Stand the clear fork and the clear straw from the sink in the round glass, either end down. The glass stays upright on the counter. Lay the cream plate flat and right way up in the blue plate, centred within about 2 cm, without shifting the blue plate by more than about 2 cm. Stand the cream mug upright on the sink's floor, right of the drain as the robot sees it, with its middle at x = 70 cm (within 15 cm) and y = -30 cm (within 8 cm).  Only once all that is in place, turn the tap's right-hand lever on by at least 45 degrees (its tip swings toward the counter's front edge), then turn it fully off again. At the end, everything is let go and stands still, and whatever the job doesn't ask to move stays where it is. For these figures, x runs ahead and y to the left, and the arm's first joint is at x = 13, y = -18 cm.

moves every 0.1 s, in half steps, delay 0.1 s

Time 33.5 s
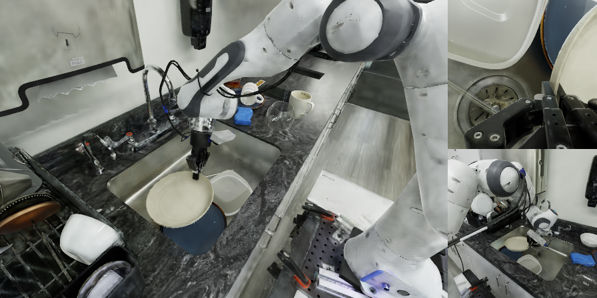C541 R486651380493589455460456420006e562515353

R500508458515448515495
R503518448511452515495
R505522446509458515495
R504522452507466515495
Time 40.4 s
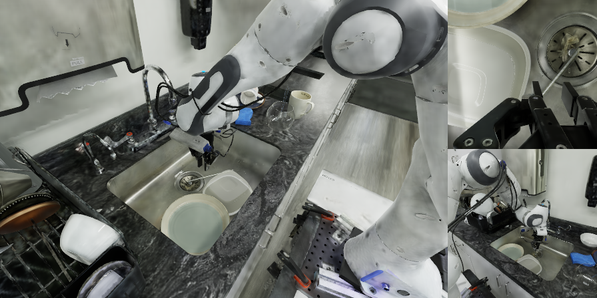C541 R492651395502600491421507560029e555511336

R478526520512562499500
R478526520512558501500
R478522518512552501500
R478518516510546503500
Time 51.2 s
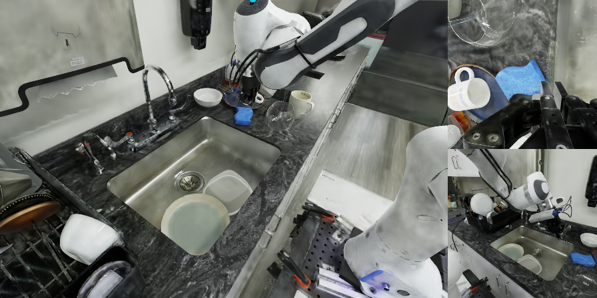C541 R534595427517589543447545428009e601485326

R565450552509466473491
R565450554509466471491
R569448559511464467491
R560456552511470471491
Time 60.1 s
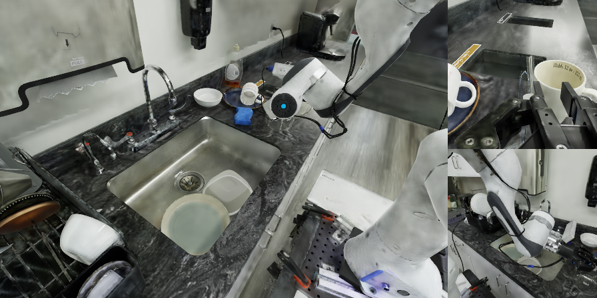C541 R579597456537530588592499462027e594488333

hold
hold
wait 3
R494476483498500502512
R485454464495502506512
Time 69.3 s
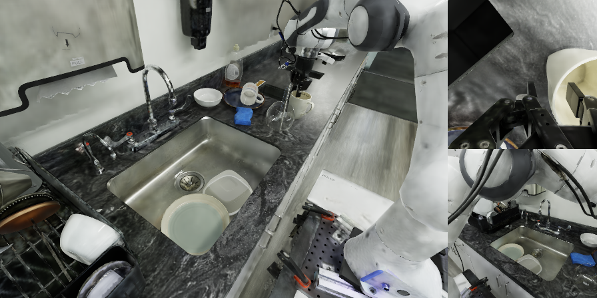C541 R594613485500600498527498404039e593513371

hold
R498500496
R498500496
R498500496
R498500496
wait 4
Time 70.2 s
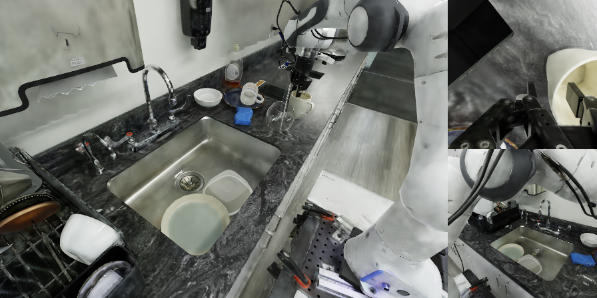C541 R594614485500600497527497404039e593514371

hold
R500498500500500500462
R500498500500500500462
R500500500500500500464
R500500500500500500473
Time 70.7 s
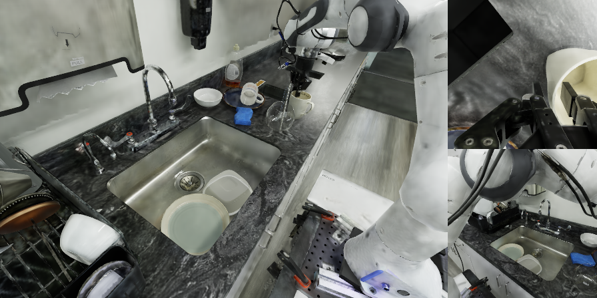C541 R594614485500600497527497404022e593514371

R500500500500500500483
R500500500500500500492
R502500500500500500495
R502500500500500500495
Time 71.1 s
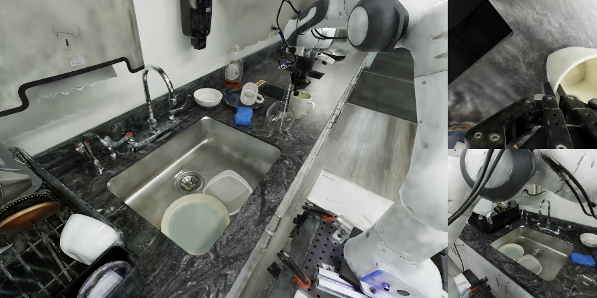C541 R594614485500600497527497404006e593514371

R502500500500500500495
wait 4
R498464498
R498428498
R485386487
R474356474500504498495
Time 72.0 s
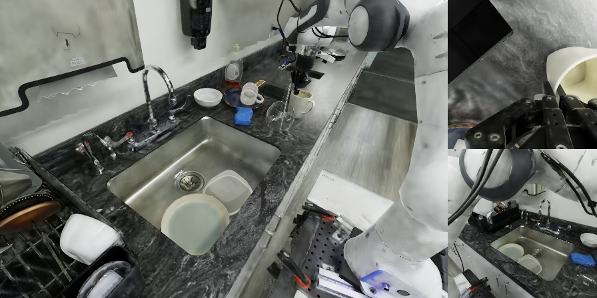C541 R593611485499600497527497404006e593513371

R466340459502506496495
R459338448501508494495
R453342441501510494495
R453348439501512492495
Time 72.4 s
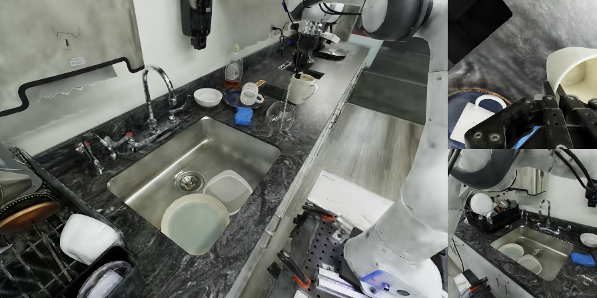C541 R587589481497600497528497404006e594506365

R449356439501512492495
R445364439501512492495
R429380437503514492495
R411390440505514492495
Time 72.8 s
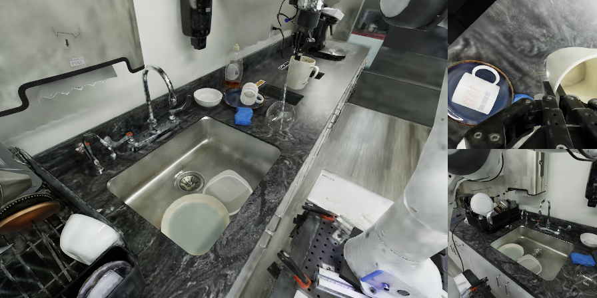C541 R579571472498600494524494403006e595500358

R384398453512510497495
R500500500500500500495
R500500500
R501502508
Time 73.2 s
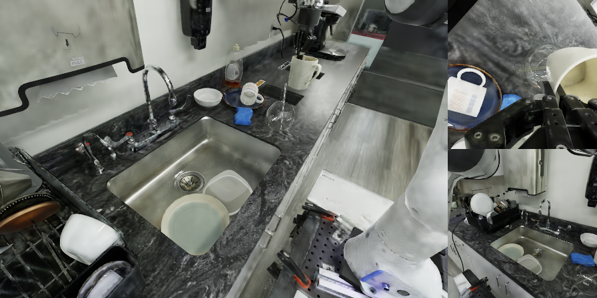C541 R579569467501599489520489403006e595499356

R499500508
R497496508
R497496508
R497496508
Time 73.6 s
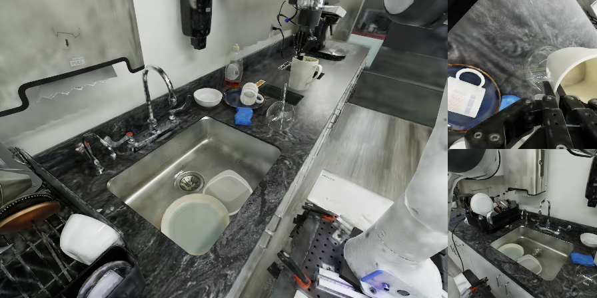C541 R580570467501599489521489403006e595499356

R497496506
R498496502
hold
hold
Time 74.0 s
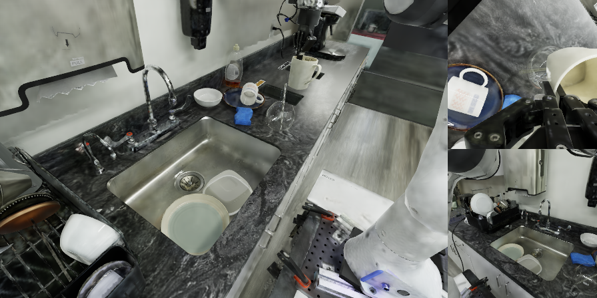C541 R579569468501600490521490403006e595499356

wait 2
R491500469
R483504440
R482506430
R474512413
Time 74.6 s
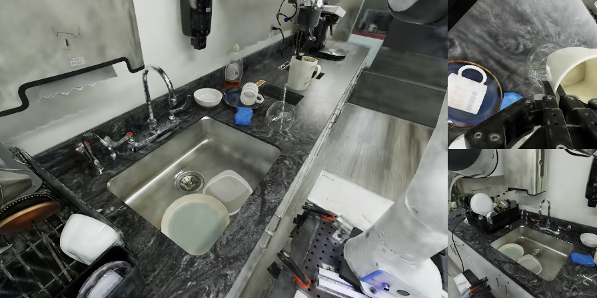C541 R578569466499600490522491403006e595498354

R471520405500506496495
R472524409501506494495
R459532424503508494495
R447538443503510494495
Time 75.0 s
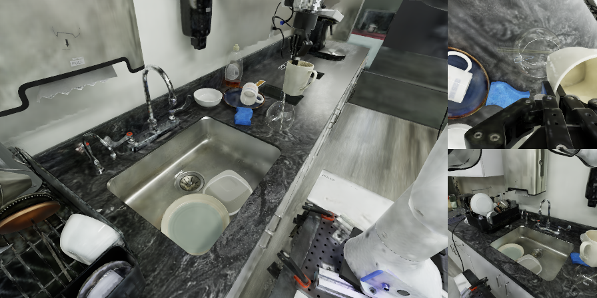C541 R571571455498599490521491403006e597493346

R436544456505510492495
R457536470505508492495
R456538472505508492495
R454538472505510492495
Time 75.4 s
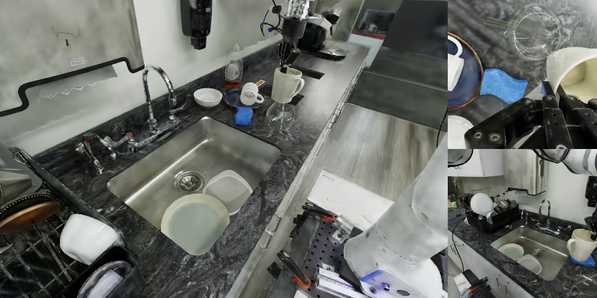C541 R560576450497600491519492402006e596491342

R445542469505510492495
R458534472503508492495
R455536470505510492495
R453540470505510492495
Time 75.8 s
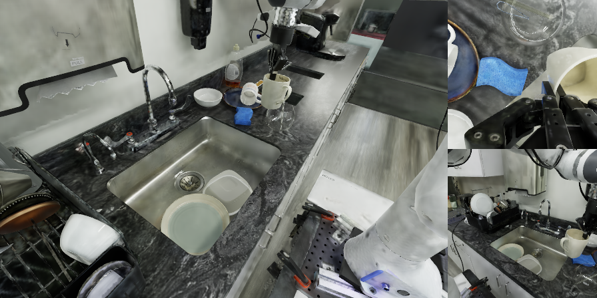C541 R551581446497600492516493402006e594491341

R445546467505510492495
R460538472505508492495
R458540474505508492495
R454544476505510492495
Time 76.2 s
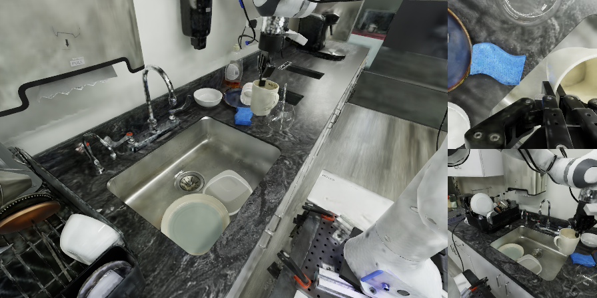C541 R541586442497600494513494401006e592491340

R444552473505510492495
R458544478503508492495
R456550480503508492495
R453554484505510492495
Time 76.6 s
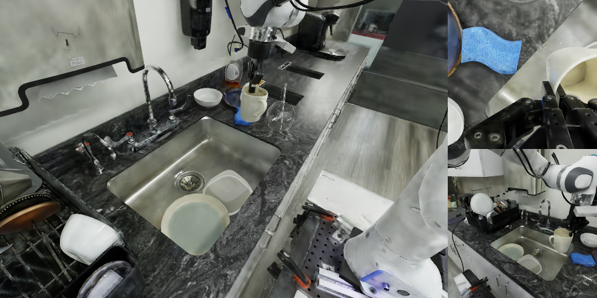C541 R532591438497600495511495401006e589492340

R445562483505510492495
R459552486503508492495
R457558490503508492495
R454562494503508494495
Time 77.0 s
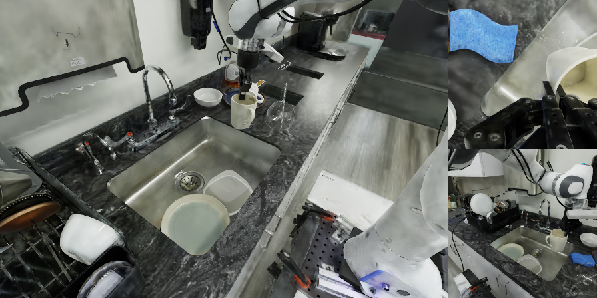C541 R524598435497600496508496400006e585494342

R444568497505508494495
R456556500503508494495
R451560504503508494495
R449564509502508496495
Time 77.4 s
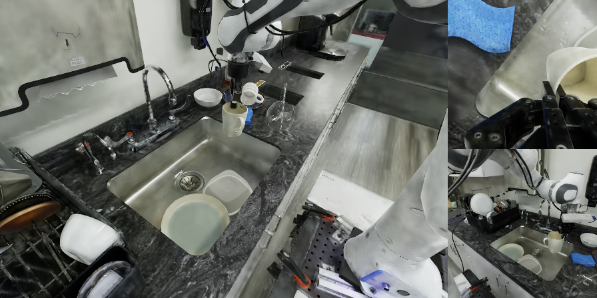C541 R517606434498600497506497400006e581497344

R441572513502508496495
R453560510502508496495
R451566510500508496495
R451572512500508498495
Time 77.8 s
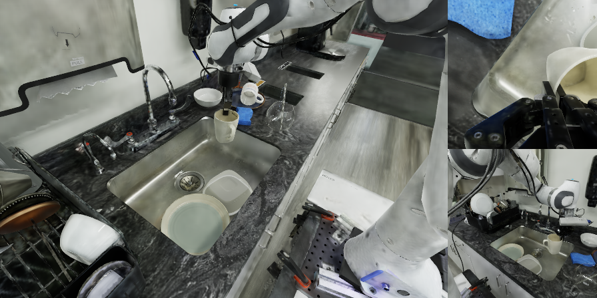C541 R510615434499600498505498400006e575502347

R445580513500508498495
R457566512502506498495
R465576509502506496495
R471584507500506498495
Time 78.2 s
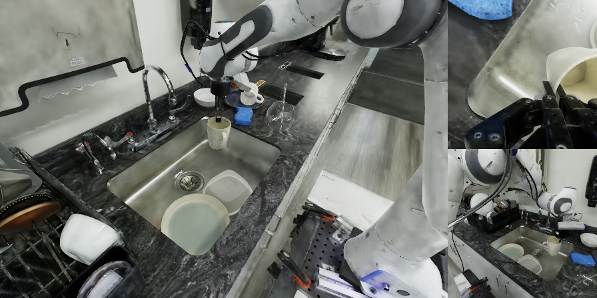C541 R503624435499600498503498400006e570507351

R473592508500506498495
R479576506
R485572507
R491562505
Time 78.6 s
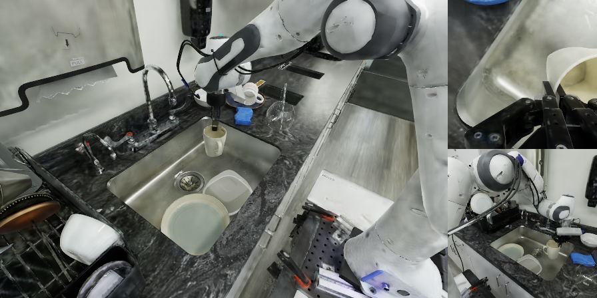C541 R500635435499600498503498400006e565513353

R493558505
R496552504
R498546504
R498540502
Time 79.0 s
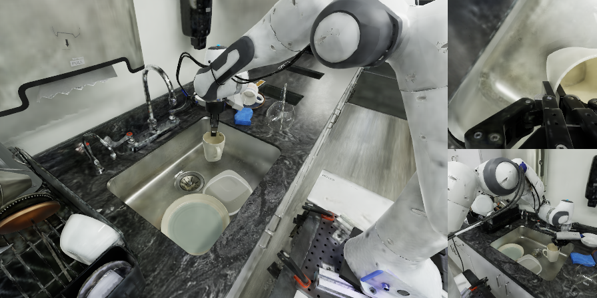C541 R500643435499600499502499400006e563517355

R498534502
R498532502
R498530502
R498532502
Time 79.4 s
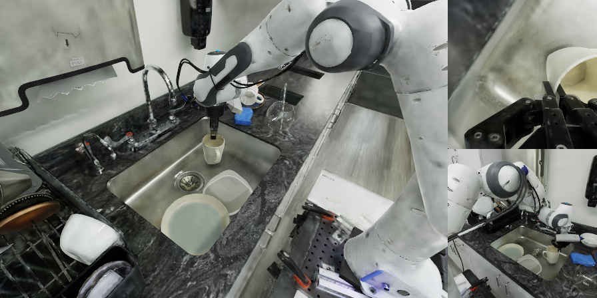C541 R499646435499600499502499400006e562519356

R500530502
R500524502
R500518502
R500514502
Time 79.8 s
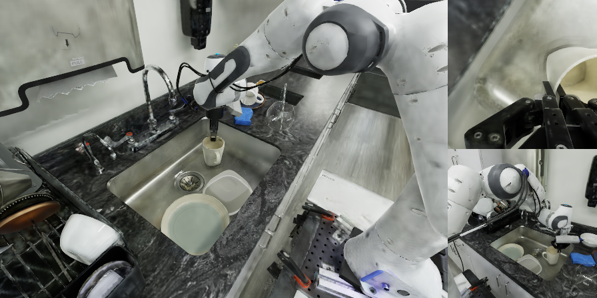C541 R499649435499600499502499400006e561520357

R500512502
R500510502
R500508500
R500506500
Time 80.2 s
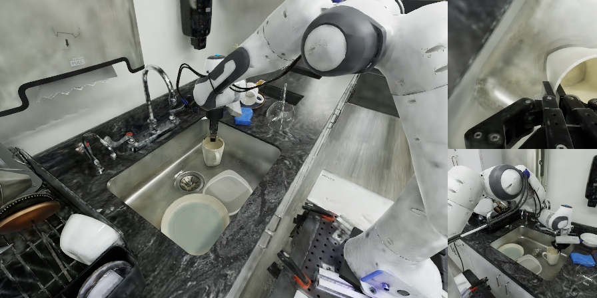C541 R499650436499600499501499400006e561521357

R502506498
R502506498
R502506496
R502506496
R502506496500500498525
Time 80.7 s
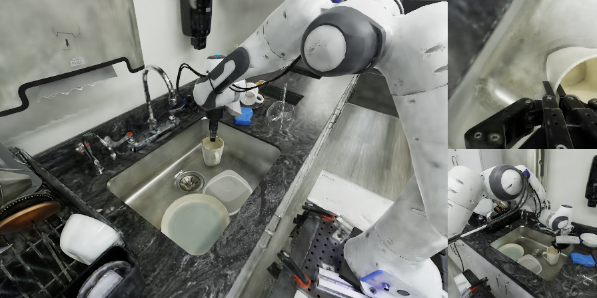C541 R499650436499600499501499400006e561521357

R502506496500500498525
R502506498500500498523
R502500500500500498514
R502494504500498500506
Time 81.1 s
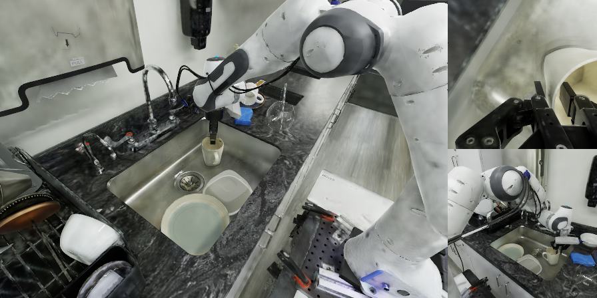C541 R499651435500600498500498400027e561521358

R502492504
R502494502
R504496500
R504496498
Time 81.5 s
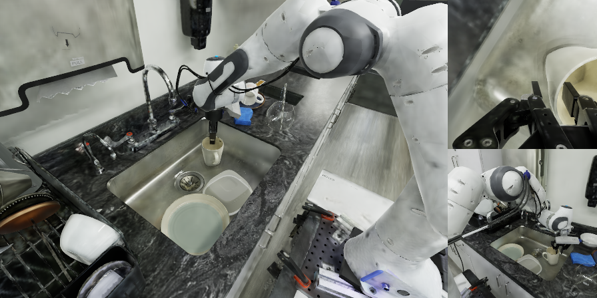C541 R499651436499600499500499400030e561521358

R504496498
R504496498
R504496498
R504458498
R502420500
R482388516509492507512
R463370533517486514512
R448366539523482516510
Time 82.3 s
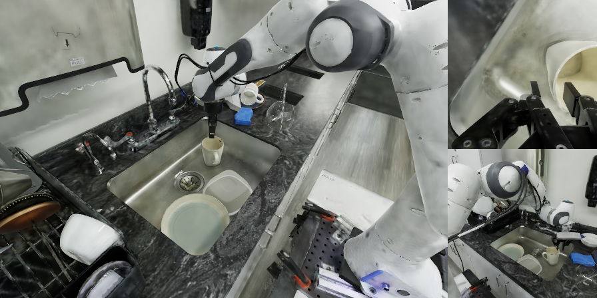C541 R497641438497600500502500400037e563518356

R436370542525478516500
R430372542525478516500
R424374543527478517500
R423376549527480517500
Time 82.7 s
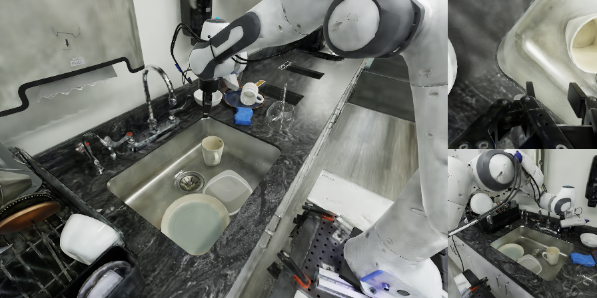C541 R488619445488599510511511401042e566511353

R425376553527480517500
R439420547523484514500
R455464536517490510500
R468500525511492507500
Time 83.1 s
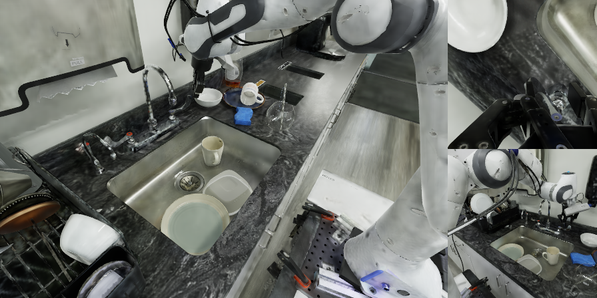C541 R479601451479596519517523404042e568509352

R472516522510494505500
R472520524510494505500
R472520525510496505500
R472518525510496505500
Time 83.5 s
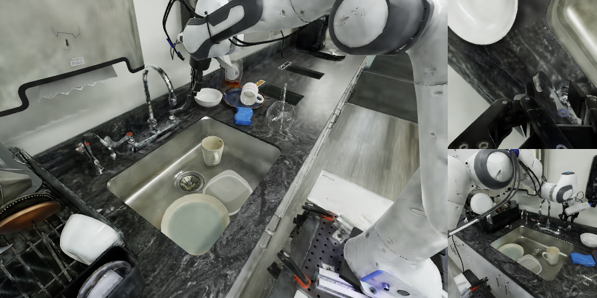C541 R477602453478595522519526405042e567510352

R476514522508496505500
R478510518508496505500
R483508514506496505500
R483506512506496503500
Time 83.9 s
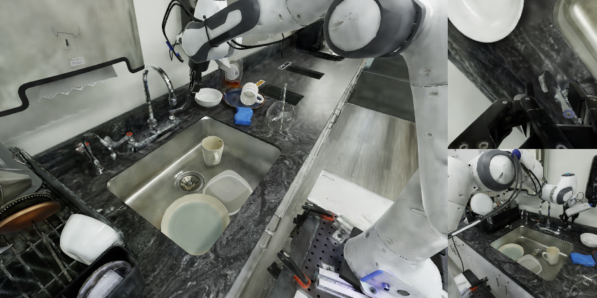C541 R475603455477594523519528406042e566512353

R485506511504498502500
R485508511
R487508509
R491508507
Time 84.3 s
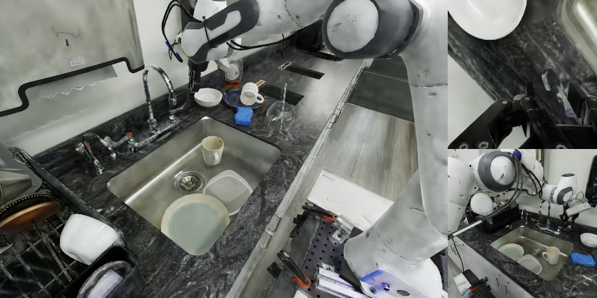C541 R474603455476594524520529406042e566512353

R496504504
hold
hold
R502496498
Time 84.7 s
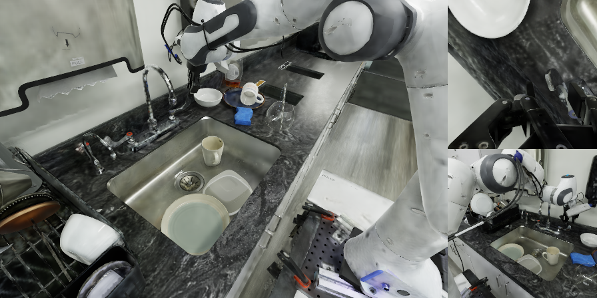C541 R473604456475594525520530407042e565514354

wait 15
R502500496
hold
hold
hold
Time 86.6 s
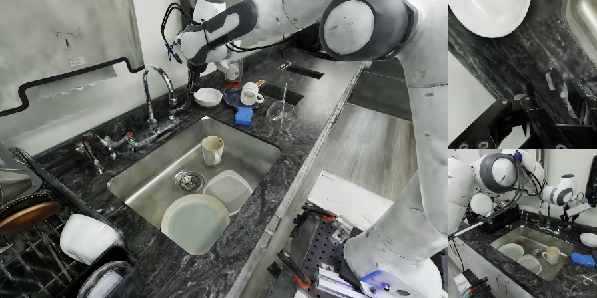C541 R473603456475594525520530407042e565513354

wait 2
R502522498
R505544494
R500556500
R491560509
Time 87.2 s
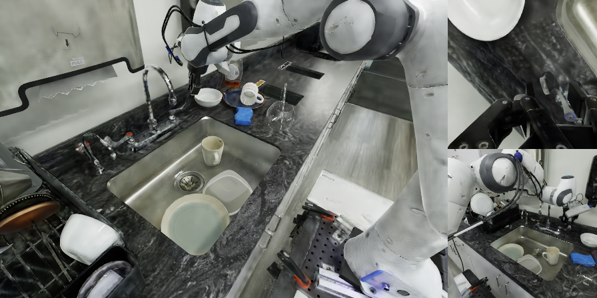C541 R474606455476594524520528406042e565513354

R482560520
R478560526506500505500
R478544526506500505491
R480528524504500504491
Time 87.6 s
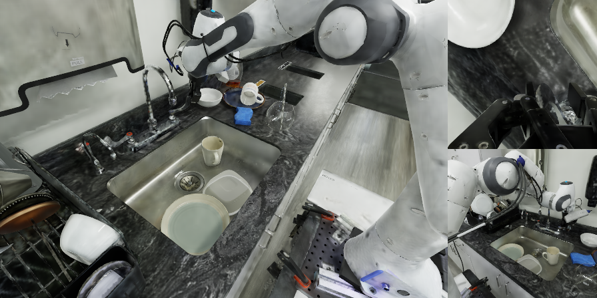C541 R474614454477594523520528406041e564516355

R487514511501510506493
R494506497499520510500
R501504484497530512500
R509504471495536514500
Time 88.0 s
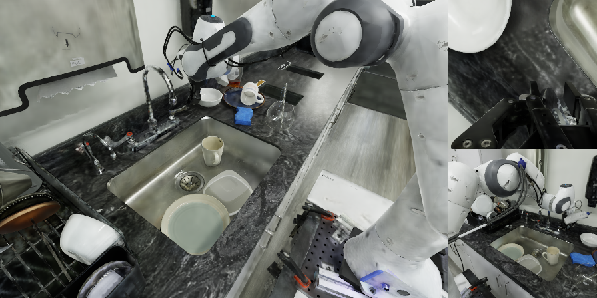C541 R474616455477594524516528405033e563516355

R510502459493540513500
R512498453491542513500
R509498449491542513500
R507496448491542513500
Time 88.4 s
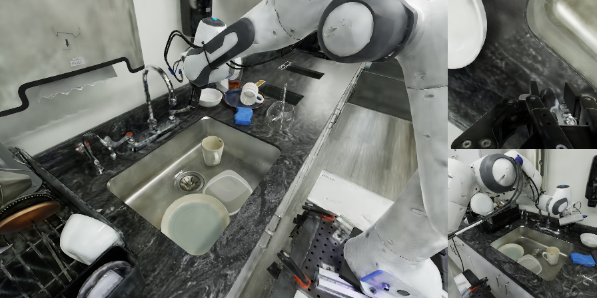C541 R476617450477594524499525403033e564513352

R503496448493542515500
R499496448493542515500
R496498451493540513500
R494496459493536513500
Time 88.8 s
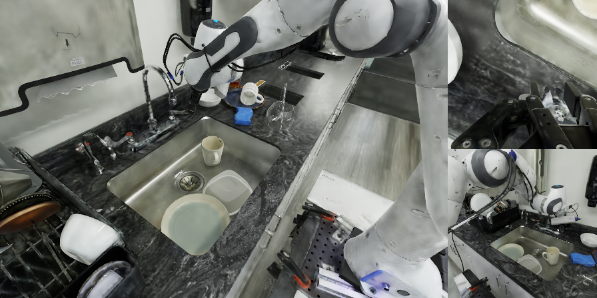C541 R477617442477594524481520404033e565509348

R493496467495532512500
R494496481497524510500
R493496487499522510500
R491496489499520510500
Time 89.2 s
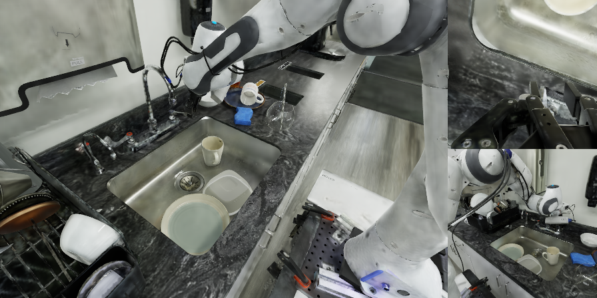C541 R476617436477594524469516406033e565507344

R491496489497522510500
R489496487497522508500
R487496487497522508500
R489496491499516508500
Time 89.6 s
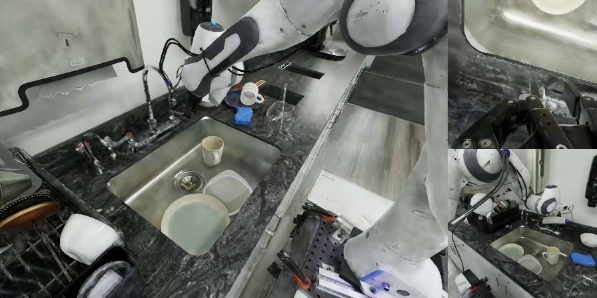C541 R476617434477594524462514409033e564506343

R490496495499512506500
R494496501501510506500
R494494503501508506500
R493494505501508506500
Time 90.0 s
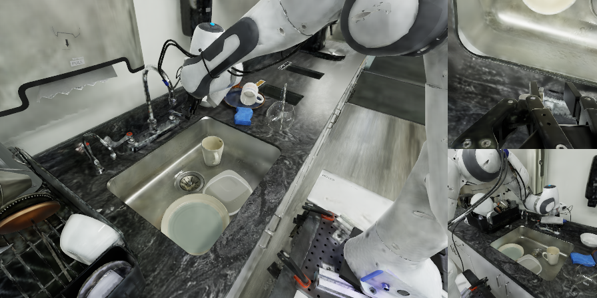C541 R475617432478595524459513410033e564506342

R493494505501508506500
R493496505502506504500
R496498504
R496500502
